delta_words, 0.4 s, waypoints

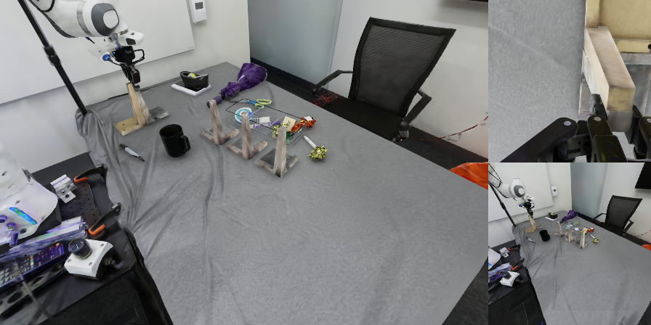R -471 435 961, -2 100 2, -65 -3 76, 19. Camera 611, -4 68 74, 100 6 0

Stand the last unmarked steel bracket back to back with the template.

R down 2 away 3 tipaway 0 close 19
